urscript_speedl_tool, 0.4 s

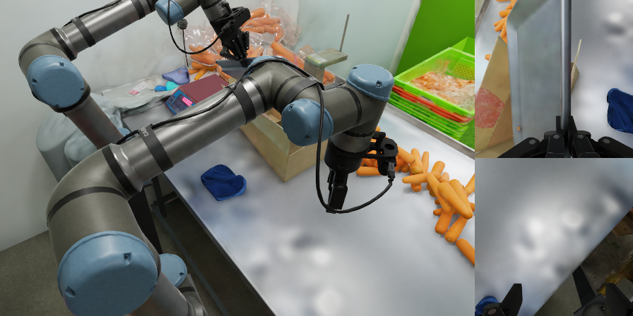R 220 590 493, 0 100 0, -23 -1 -97, 88. L 27 524 1026, 47 88 -8, -61 26 -75, 7. Camera 991, 0 69 73, 100 0 0

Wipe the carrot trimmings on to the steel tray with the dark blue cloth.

speedl(in_tool([0.000, 0.000, 0.000, 0.00, 0.00, 0.00]), a=5) # right
rq_move(1) # right
speedl(in_tool([0.034, -0.140, -0.041, -0.56, 0.17, -0.30]), a=5) # left
rq_move(255) # left
